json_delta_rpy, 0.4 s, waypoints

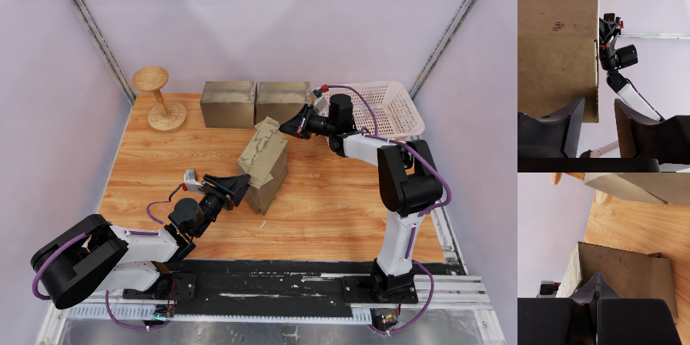R 462 -41 164, 47 85 -22, 29 -39 -88, 0. L 254 69 186, 85 -52 1, -1 0 100, 39. Camera -117 14 859, 51 2 -86, 2 -100 -2

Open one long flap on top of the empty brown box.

{"right": {"position": {"x": 0.0, "y": 0.0, "z": -0.4}, "rotation": {"roll": 0.0, "pitch": 0.1, "yaw": 0.0}}, "left": {"position": {"x": -0.1, "y": -0.2, "z": -2.4}, "rotation": {"roll": 0.2, "pitch": 0.4, "yaw": 0.0}, "grip": 0.44}}
